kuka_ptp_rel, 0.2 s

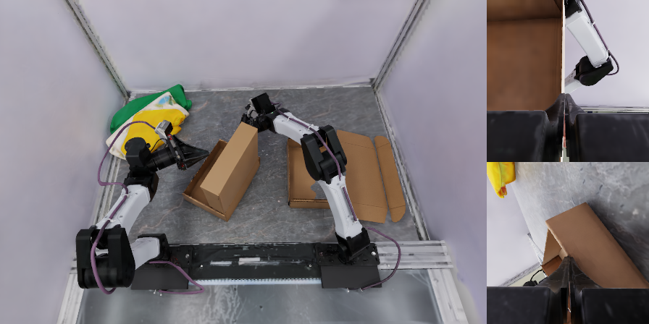R joints 28 139 108 -22 -40 49, 422 73 72, 9 79 -60, -8 -60 -80, 0. L joints 1 66 30 27 63 -79, 267 144 258, 46 -89 -6, -3 -8 100, 0. Camera -163 -2 982, 48 3 -88, -1 -100 -4

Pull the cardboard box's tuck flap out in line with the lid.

R: PTP_REL {A1 0.00, A2 -0.04, A3 0.05, A4 -0.10, A5 0.00, A6 0.00}
L: PTP_REL {A1 -0.03, A2 -0.14, A3 -0.15, A4 -0.04, A5 -0.05, A6 0.01}
